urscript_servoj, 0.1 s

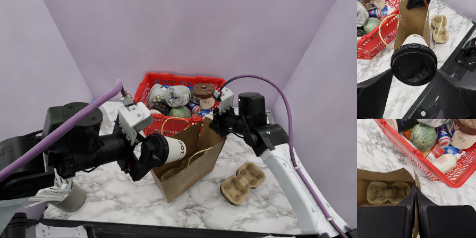R joints 17 83 89 -38 -20 -12, 377 -132 312, 66 56 -50, 65 -76 0, 2. L joints -55 77 119 -70 -4 -3, 184 61 441, 56 -69 -47, -77 -63 0, 77. Camera -42 -24 833, 64 3 -76, 5 -100 1
servoj([0.3040, 1.4499, 1.5577, -0.6608, -0.3426, -0.2081]) # right
rq_move(250) # right
servoj([-0.9678, 1.3507, 2.0794, -1.2136, -0.0685, -0.0451]) # left
rq_move(27) # left

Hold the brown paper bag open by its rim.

servoj([0.3038, 1.4565, 1.5629, -0.6716, -0.3381, -0.2060]) # right
rq_move(255) # right
servoj([-0.9685, 1.3493, 2.0793, -1.2123, -0.0673, -0.0392]) # left
rq_move(35) # left
